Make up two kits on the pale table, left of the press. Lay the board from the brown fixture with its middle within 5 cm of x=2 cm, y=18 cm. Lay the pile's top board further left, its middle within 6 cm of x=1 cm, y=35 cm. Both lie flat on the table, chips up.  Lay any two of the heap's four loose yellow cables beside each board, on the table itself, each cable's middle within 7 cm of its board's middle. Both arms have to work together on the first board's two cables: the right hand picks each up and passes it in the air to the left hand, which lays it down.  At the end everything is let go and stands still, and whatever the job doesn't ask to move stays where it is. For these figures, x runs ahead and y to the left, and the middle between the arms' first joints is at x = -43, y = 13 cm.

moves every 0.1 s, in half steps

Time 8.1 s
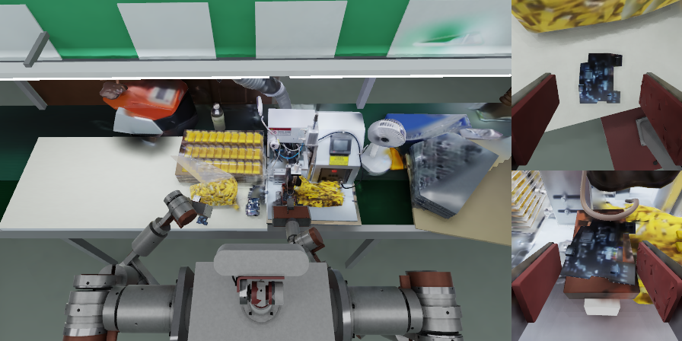C559 R533811396500549587600500500052e585793270 L438807379512597520596493474054e384783314

R500500500500500500490e512502508 L504422501465504491500
R500500500499500502493e512502510 L502446501477502495500
R500502500500500500493 L502474501488502497500
R498500499500500500493 L501492503e514498507
Le511502498
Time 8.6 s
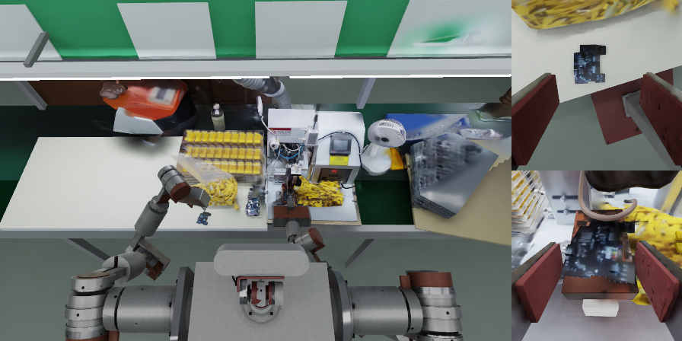C559 R533811396500549587600500500051e586793270 L438797380516599505595486473054e391776327

hold
hold
hold
R501490496
R501480491
R497484465
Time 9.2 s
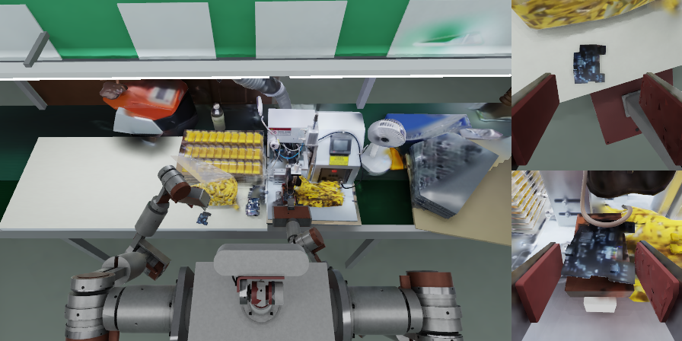C559 R533809394500550587600500500051e586794270 L438797380516599505595486473054e391777327

R495492439
R464498438500490500490
R433502449500480500490
R403508462500470500490e512504510
R382510472500464500490e510504533
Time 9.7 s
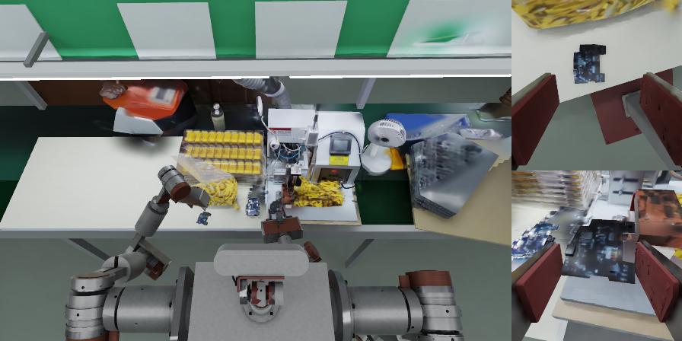C559 R516810380485550585598500517051e587794264 L438797380516599505595486473054e391777327

R375508475500462500490
R372506476500462500490
R384508479500466500490
R393508480500468500490
R428522486500478500490
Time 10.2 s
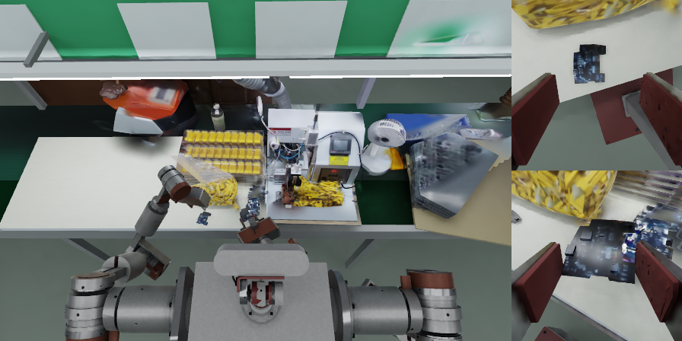C559 R486813374459550576588500548051e586794275 L438797380516599505595486473054e391777327

R457540493499488502490
R481544497
R498548499
R505532503
R506520502
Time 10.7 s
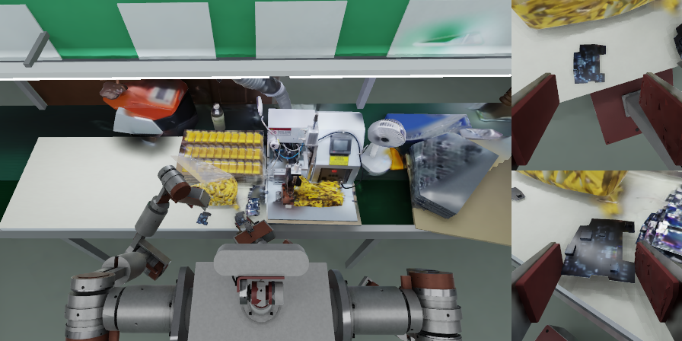C559 R482823374455550574586501551051e586794276 L438797380516599505595486473054e391777327

R504510501500500500514
R500502500500500500513
R500500500500502500505
hold
Re507500512
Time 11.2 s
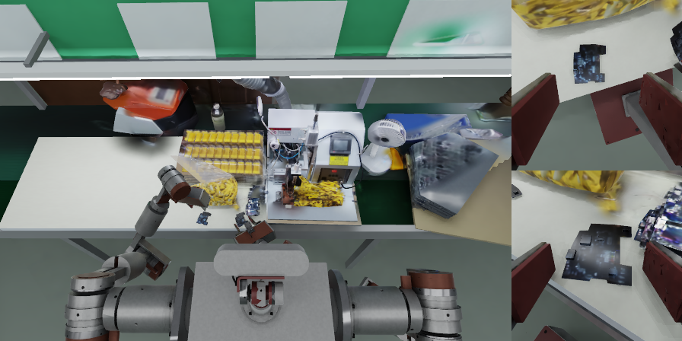C559 R482824374456550575586501551064e587794276 L438797380516599505595486473054e391777327

Re508500513
hold
hold
hold
hold
R500484500
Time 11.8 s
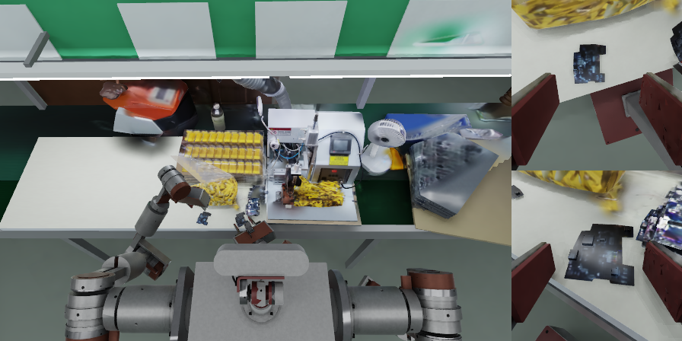C559 R482823373456550574586501551064e587794277 L438797380516599505595486473054e391777327

R500466500
R506448494
R512434489
R547448495503508499520
R580462502504518501520
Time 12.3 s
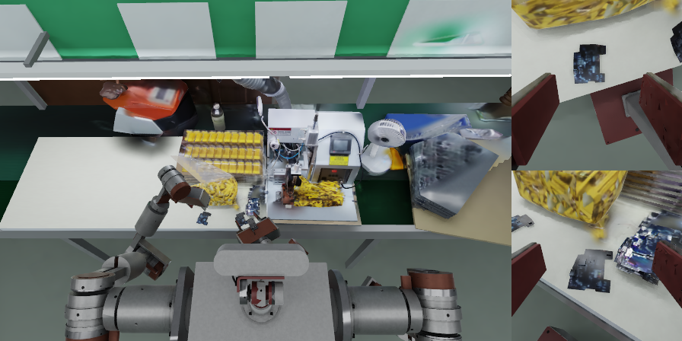C559 R489809372459549577588500547081e589794275 L438797380516599505595486473054e391777327

R609478509506526502506
R626488516508530503500
R632494517507530500500
R634492519507530500500
R630496521507528500500
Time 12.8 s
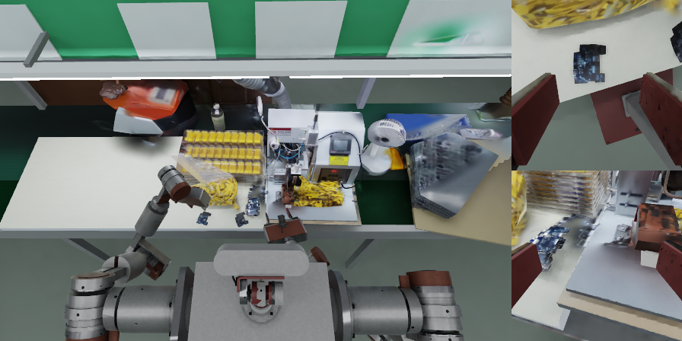C559 R523806377481543589598499521084e600794262 L438797380516599505595486473054e391777327

R629500525507528500500
R628506531506524502500
R626512537504518501500
R619516545504516501500
R612516552504516501500
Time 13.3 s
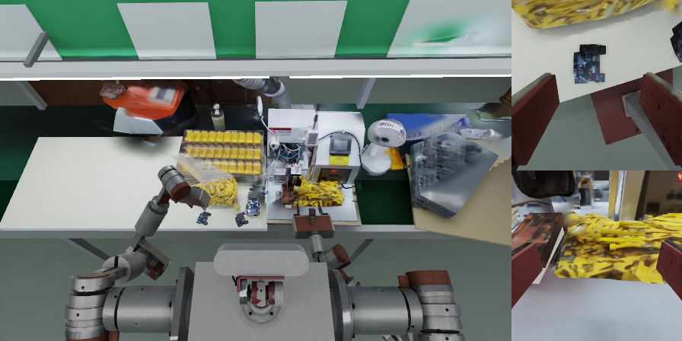C559 R556808388499538593600500501084e612793259 L438797380516599505595486473054e391777327

R573514560501508498500
R538512566
R515516546e500502529
R503520524
R502514508
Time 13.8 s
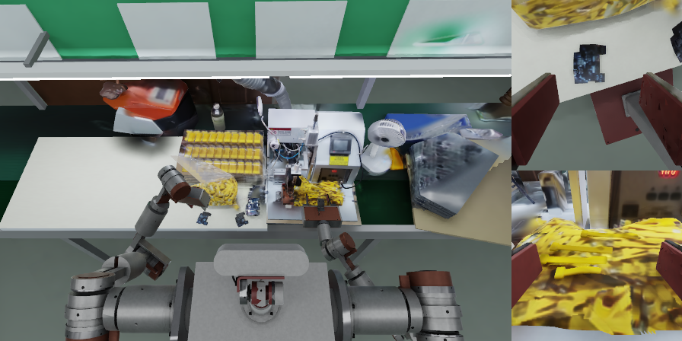C559 R565813399502538593600499498084e616793266 L438797380516599505595486473054e391777327

hold
hold
hold
R498508503501502503500
R496518509
R497518508
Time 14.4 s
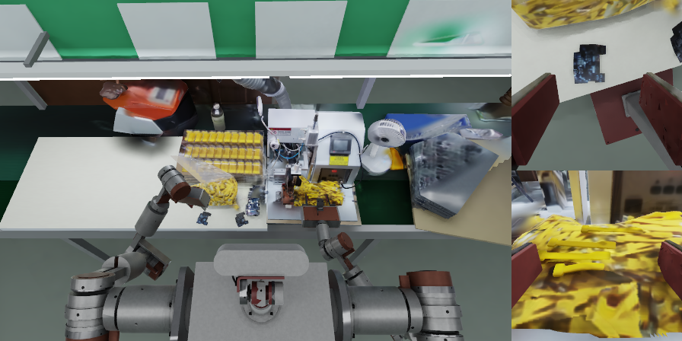C559 R564815401502537593600500498084e615794266 L438797380516599505595486473054e391777327

R499514502
R500508500500500500473
R500504500500500500473
R501504498499500502488
R501502498499500502492
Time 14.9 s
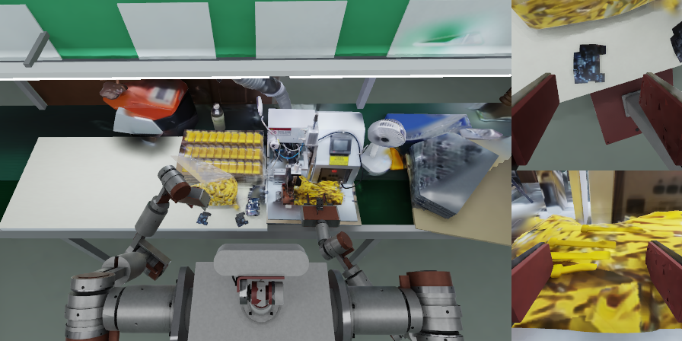C559 R564816401502536593600501498066e614794266 L438797380516599505595486473054e391777327

R500502500500500500491
R498502499500500500492
hold
hold
R501488498
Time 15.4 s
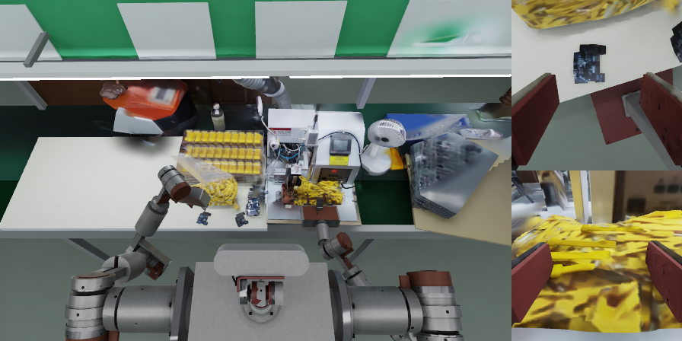C559 R564815401501537593600501498066e614794266 L438797380516599505595486473054e391777327

R499472497
R488468471
R481470445
R470480447498496499490
R461488458498492499490
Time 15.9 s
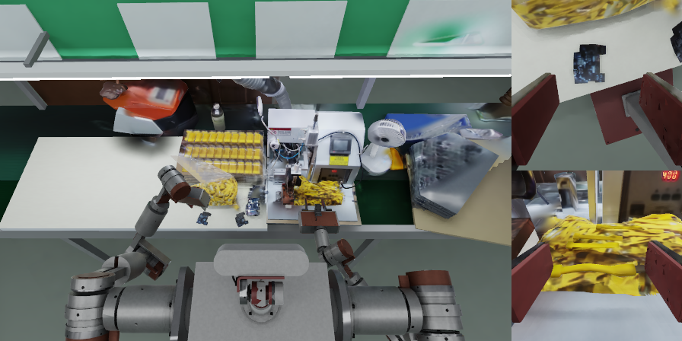C559 R559809391500538593600500500066e616793262 L438797380516599505595486473054e392777327

R443490463497472498490 L519500500498500499470
R425490465493450496490 L538498501498500496470
R410490470493440496490 L577496503494502491488
R394486471493436496490 L611496506492502487500e582492518
R414488482494448494490 L630492506491502485500e588488519
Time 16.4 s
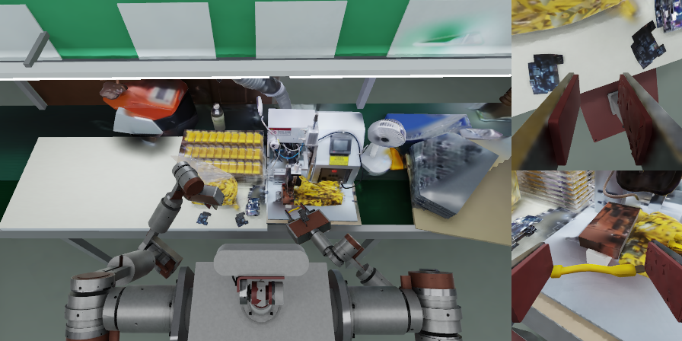C559 R535807382459544580588498547066e634788278 L457798380523597499594478474025e404775329

R439490491496460495490 L638492505489502483500
R430490494495454497490e542464604 L634492504489502483500
R418490494493444496490e540446632 L624492505488502485500
R407484496493434496490 L586496504492500490500e516474530
R400488496492430495490 L551494502497500493500e486480529
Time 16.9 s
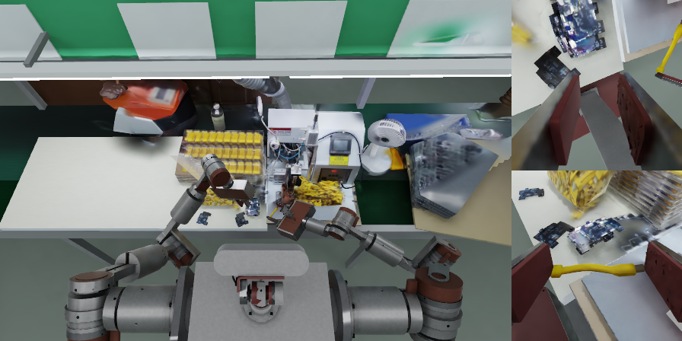C559 R513805378426551545551498586066e644774311 L487796381535593491590464475024e419770335

R420484505493442496490e481424638 L521498502
R442488508493456496490e461460582 L504500501
R437494502493478500490 Le475490517
R426494504 Le467486521
R438498503e432540491
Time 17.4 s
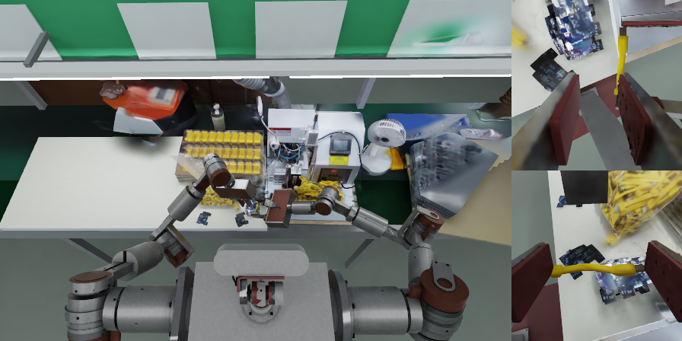C559 R495802380418553523527500596066e634765332 L488796381535593490590463475024e414768338

R456500502e438546474
R476500496
R494500498 Le477490516
Le481490514
hold
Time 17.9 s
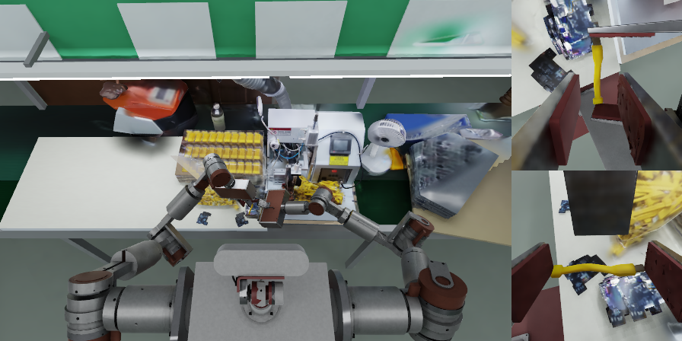C559 R490803380418553522527501596066e627771329 L489796381536593490590463475024e413767339

hold
hold
L504510498
L507520497
L511532495
L514542493e482504498
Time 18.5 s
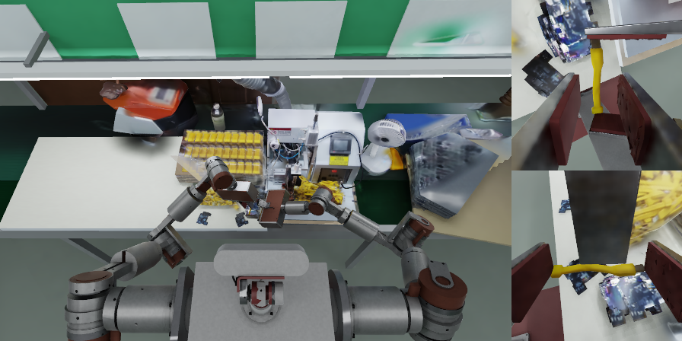C559 R490803380418553522527501596066e627771329 L491801381536593491589463475024e412768338

L512536493e479500503
L507526497
L506514499500500500482
L501504498500500500482
Le486492510
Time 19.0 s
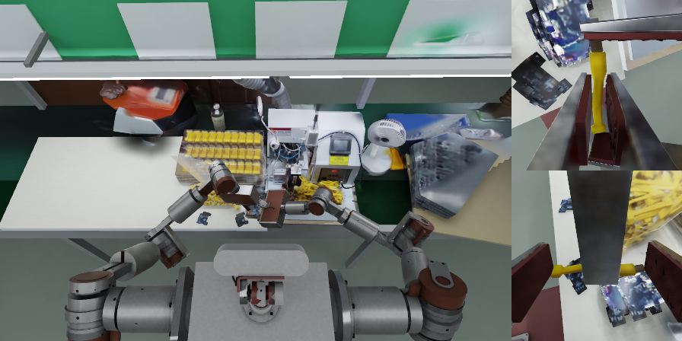C559 R490803380418553522527501596066e627771329 L492805380536593491590463475009e410768338

Le488492511
hold
hold
hold
R502500501500500500518
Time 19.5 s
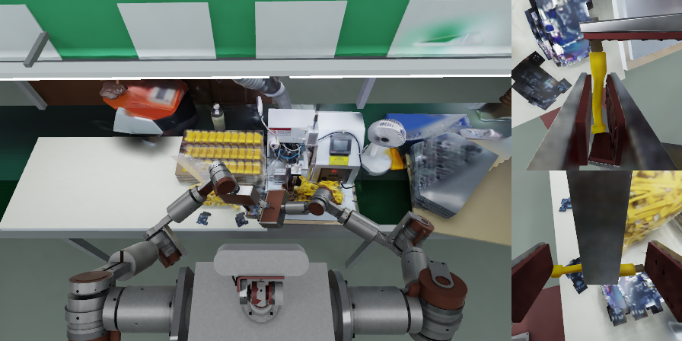C559 R490803380418553522527501596071e627771329 L492806380536593491590463475009e409768339

R500500500500500500518
R500500500500500500508
hold
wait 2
R517500497 L483500501
R533500493 L464498500
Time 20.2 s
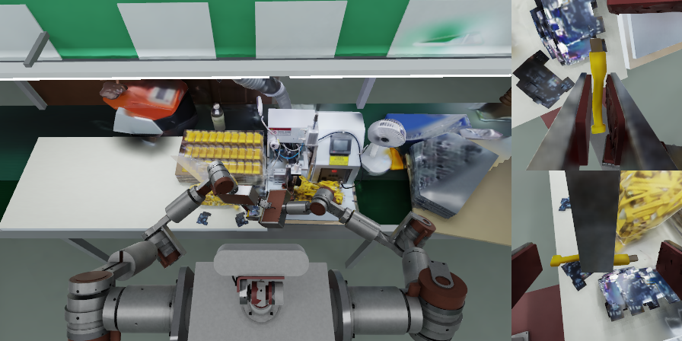C559 R492803380418553522527501596083e628770329 L491805380536593491589463475009e407768339

R558502492e531524449 L460504500498488506500
R576504490e539530433 L461510501498478513500
R563508491500518500500 L452518500499460523500
R544506498502534501500 L443526499498442532500
R553506499507552504500e497558381 L442530498496440536500
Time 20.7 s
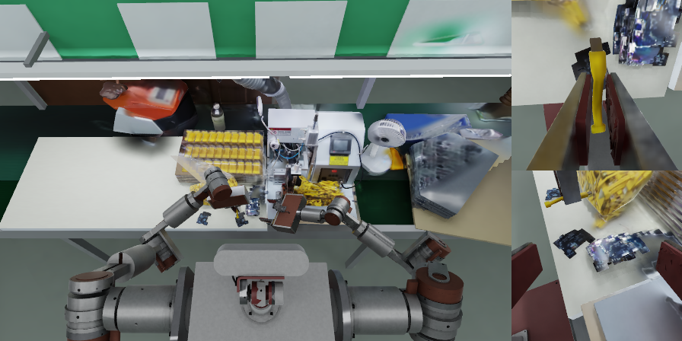C559 R508803379423551538544500590083e635778309 L476810380518598499598482512009e406771336

R569508500508566505500e468578330 L442530498496440536500
R576514497508570503500 L461526498500454526500
R577518496508572503500 L475524498498470518500
R572512497508570505500 L485544497499486509500
R568510499506566506500 L494562498
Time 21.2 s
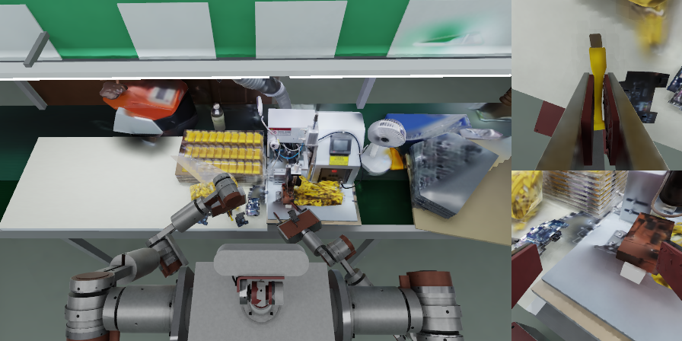C559 R528805380463543582590497543083e614793264 L468819380500600500591500542005e410773333

R555508503505548503500 L497548498
R540508500503532502500e411488420 L498528499
R568512516503534502500 L500512500500500500509
R596516529502540504500 L500504500500500500509
R601518547503540502500
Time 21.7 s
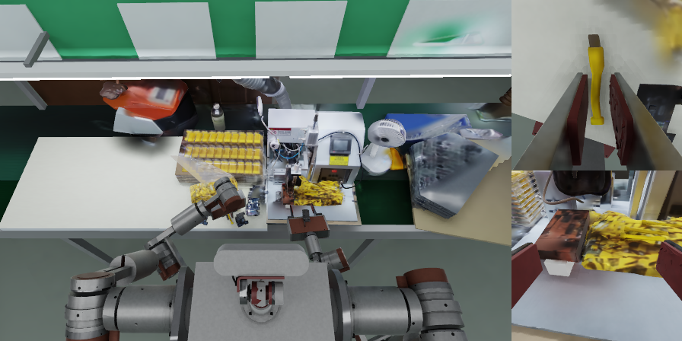C559 R546807384491539592599499510083e592791244 L468824380500600500591500542014e409775331

R598518566505540503500
R559514577502522501500 L500484500
R524508583 L500468500
R510510557 L507456500498502499510
R506518528 L513446502499504497510
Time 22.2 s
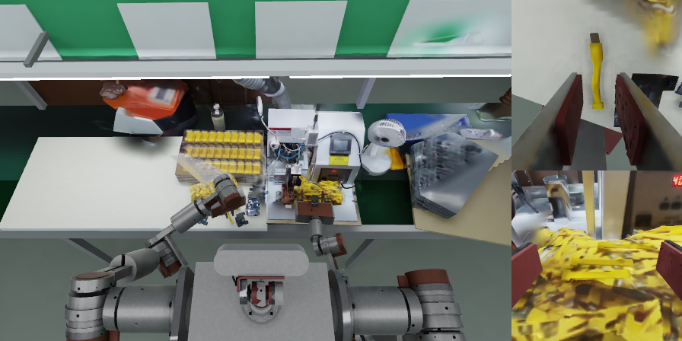C559 R559811403507538592600500493083e583792256 L468818380500600500591500540022e409773333

R501514510e513504513 L524448504502522487500
Re513504506 L534456506503538478500
L550448504503550471500
L562440505503558466500
L561442506502554468500
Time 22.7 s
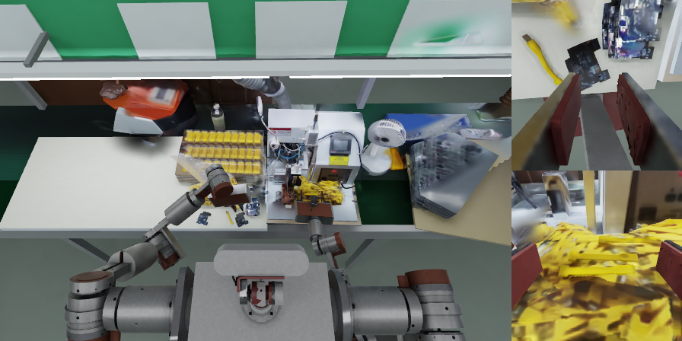C559 R559813403507538592600500493083e585792257 L481803380524597496597476498024e407769338

L556444506503550471500e487464537
L537460505502534479500e490470529
L520476506500520488500
L511490502501510496500
L504498501
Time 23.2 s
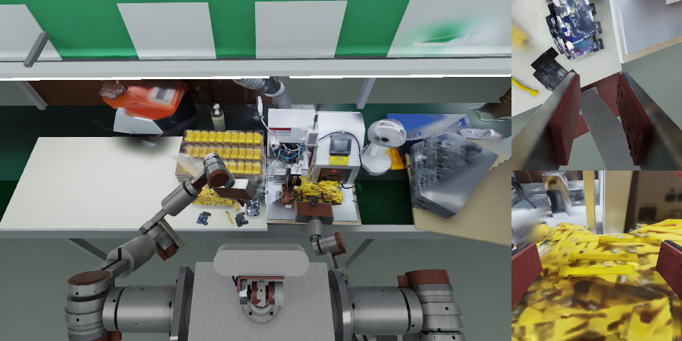C559 R559813403507538592600500493083e585792257 L488796381535593490590463475024e406763344

hold
hold
R503508502
R506518506
R504520505
R502514501
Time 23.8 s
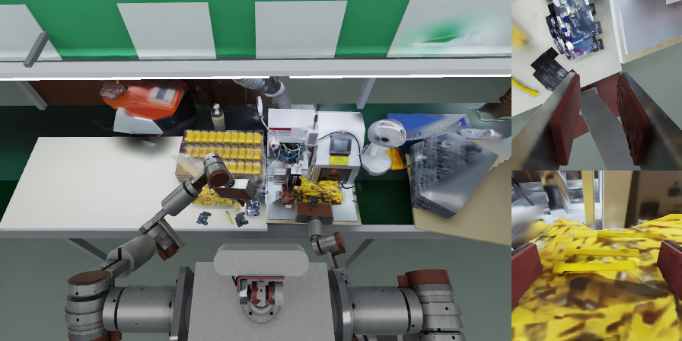C559 R560815404506538592600500493083e585792258 L488796381535593490590463475024e406763344

R500508500502500501474
R500504500502500501474
R500502500500500500489
R501502498500500500492
R501502498500500500492
R500500500500500500491
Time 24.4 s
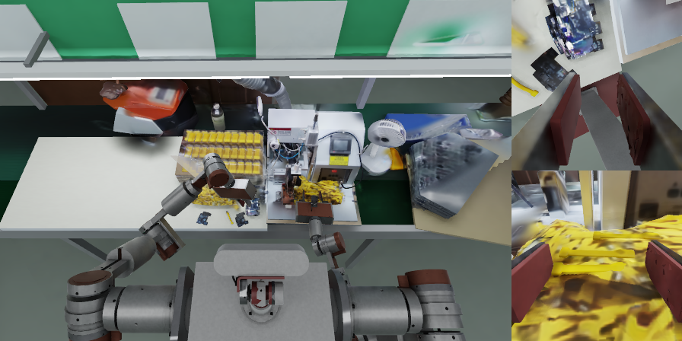C559 R560815405506536593600500493066e585792257 L488796381535593490590463475024e406763344

hold
R499486497
R499470497
R491468466
R485472435
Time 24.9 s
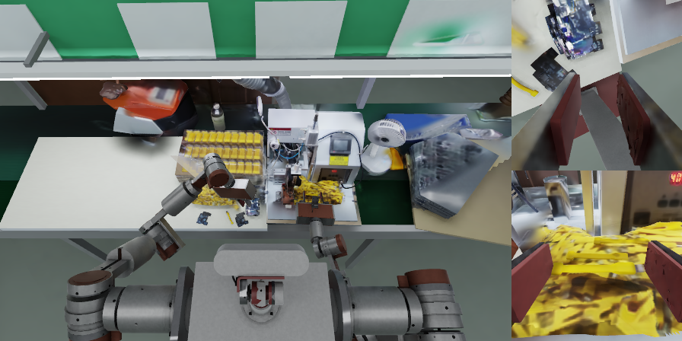C559 R560811400507537593600501493066e587792254 L488796381535593490590463475024e406763344

R475482433
R464488443498496499490
R452490456497474498490e575510492
R445490464495452497490e648522530
R422490466493438496490
